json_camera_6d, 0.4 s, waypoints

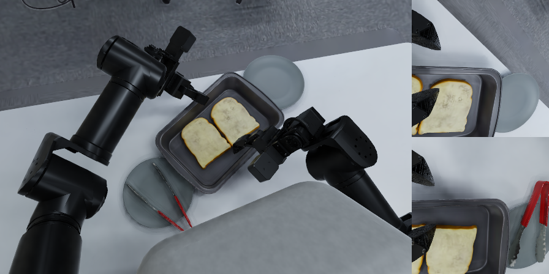R 107 68 827, -39 34 86, -68 -73 -2, 61. L -20 -130 890, 49 11 86, 69 56 -46, 62. Camera 873, 0 -32 -95
{"right": {"position": [0.107, 0.068, 0.827], "rotation": [-0.617, 0.592, -0.518, -0.682, -0.731, -0.024], "gripper": 0.061}, "left": {"position": [-0.020, -0.130, 0.890], "rotation": [0.535, -0.820, -0.203, 0.686, 0.562, -0.462], "gripper": 0.062}}

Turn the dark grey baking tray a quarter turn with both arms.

{"right": {"position": [0.104, 0.074, 0.841], "rotation": [-0.615, 0.595, -0.517, -0.684, -0.729, -0.026], "gripper": 0.035}, "left": {"position": [-0.019, -0.117, 0.904], "rotation": [0.535, -0.820, -0.203, 0.685, 0.562, -0.465], "gripper": 0.035}}
